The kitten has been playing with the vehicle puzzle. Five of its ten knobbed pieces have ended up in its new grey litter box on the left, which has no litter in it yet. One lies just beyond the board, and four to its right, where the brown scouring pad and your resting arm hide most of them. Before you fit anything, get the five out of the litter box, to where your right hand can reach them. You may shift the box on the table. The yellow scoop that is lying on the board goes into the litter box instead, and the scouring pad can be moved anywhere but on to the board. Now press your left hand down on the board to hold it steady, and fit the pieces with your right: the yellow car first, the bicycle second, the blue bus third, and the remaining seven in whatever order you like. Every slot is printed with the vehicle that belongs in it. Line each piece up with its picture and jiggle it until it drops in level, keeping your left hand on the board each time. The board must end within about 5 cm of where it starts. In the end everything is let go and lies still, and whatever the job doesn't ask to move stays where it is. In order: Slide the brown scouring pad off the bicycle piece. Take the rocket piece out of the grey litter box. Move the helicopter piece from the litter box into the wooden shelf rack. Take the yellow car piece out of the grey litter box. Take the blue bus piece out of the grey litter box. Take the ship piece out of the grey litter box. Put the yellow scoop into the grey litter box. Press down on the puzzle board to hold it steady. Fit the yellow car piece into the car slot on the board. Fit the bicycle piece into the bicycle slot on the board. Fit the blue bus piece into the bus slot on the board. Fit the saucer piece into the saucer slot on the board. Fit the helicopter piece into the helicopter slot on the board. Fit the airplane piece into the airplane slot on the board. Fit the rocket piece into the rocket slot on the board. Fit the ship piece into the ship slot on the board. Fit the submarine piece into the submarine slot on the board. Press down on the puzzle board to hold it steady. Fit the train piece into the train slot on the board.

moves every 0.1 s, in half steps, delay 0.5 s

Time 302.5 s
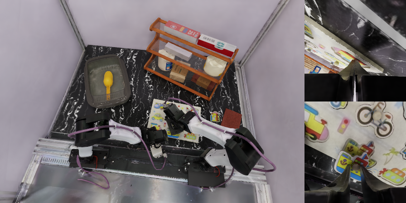C562 R529737327484594529592503538013 L505744333532585541416546470000

R508504515506502497490 L456554471479500514500
R508504513506502497490 L456554471479500514500
R507504511506500497490 L456552471479500514500
R507504511506500497490 L456554471479500514500
R507502509 L456554471479500514500
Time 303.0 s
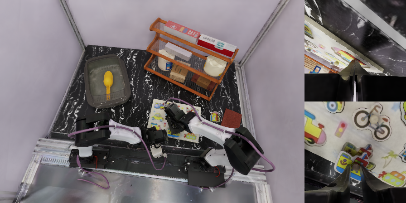C562 R529738328484594531593504537013 L505744333532585541416546470000

R505500508 L456554471479500514500
R503500506 L456554471479500514500
R502500504 L456552471479500514500
L456552471479500514500
L456554471479500514500
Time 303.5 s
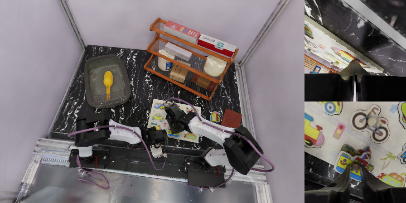C562 R530739329484593532593503537013 L505744333532585541416546470000

L456554471479500514500
L456552471479500514500
R500504500 L456554471479500514500
R500506500 L456554471479500514500
R500508502502502500490 L456554471479500514500
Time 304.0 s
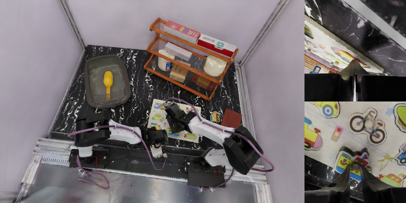C562 R530739331485593534593502537013 L505744333532585541416546470000

R500508502 L456552471479500514500
R498506504 L456554471479500514500
R496506504 L456554471479500514500
R496504504 L456554471479500514500
R496504502 L456552471479500514500
L456552471479500514500
L456554471479500514500
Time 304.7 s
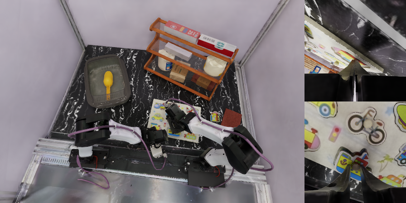C562 R531740330486593534593501536013 L505744333532585541416546470000

L456552471479500514500
L456552471479500514500
L456552471479500514500
L456552471479500514500
L456554471479500514500
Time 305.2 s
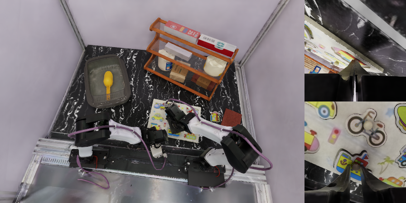C562 R531741331486593534593501536013 L505744333532585541416546470000

L456554471479500514500
R500500498500500500523 L456552471479500514500
R500500500500500500523 L456554471479500514500
R500500500500500500521 L456554471479500514500
L456554471479500514500
L456554471479500514500
L456554471479500514500
L456554471479500514500
L456552471479500514500
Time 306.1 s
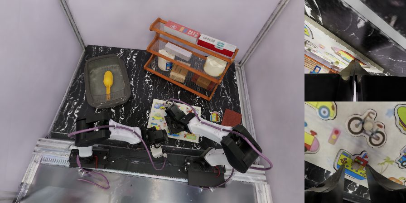C562 R530741331486593535593501536034 L505744333532585541416546470000

L456554471479500514500
L456554471479500514500
L456552471479500514500
L456552471479500514500
L456554471479500514500
L456554471479500514500
L456554471479500514500
R500498500500500502466 L456554471479500514500
R500498500500500502466 L456552471479500514500
R500498500500500500479 L456554471479500514500
R500498500500500500488 L456552471479500514500
R500500500500500500488 L456552471479500514500
R500500500500500500488 L456554471479500514500
R496500498 L456554471479500514500
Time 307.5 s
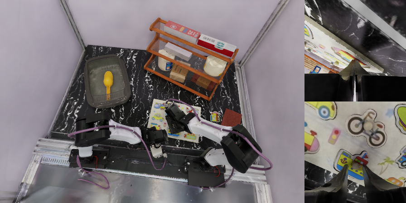C562 R530741331486593535593501536017 L505744333532585541416546470000

R490498497 L456552471479500514500
R492498497 L456554471479500514500
R494498499 L456554471479500514500
R496498500 L456554471479500514500
L456554471479500514500
R496500500500498500523 L456554471479500514500
R496498500500498500523 L456552471479500514500
R498498500500498500521 L456554471479500514500
